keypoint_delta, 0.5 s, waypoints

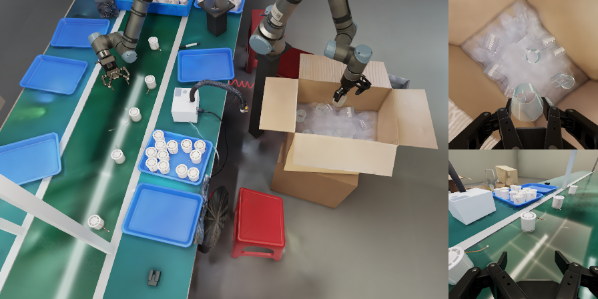R -571 1391 1117, 45 49 -75, -86 0 -52, 87. L 595 1299 986, 0 100 -1, -75 0 -66, 57. Camera 1466, 0 88 47, 100 0 0

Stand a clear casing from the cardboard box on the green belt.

R500500500500500501500501500 L357372505496501499504500504
